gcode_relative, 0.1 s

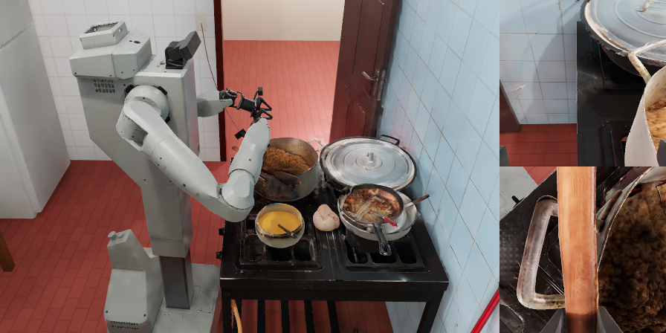R 360 107 227, -16 36 -92, 62 76 19, 21. L 408 466 261, 93 7 -37, 8 -100 0, 89. Camera 507 -1541 1320, -8 82 -56, 100 10 0

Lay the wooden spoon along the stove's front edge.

T1 G91 G1 X-4.0 Y-17.6 Z-4.7 A-0.5 B0.0 C-4.4 S0.0
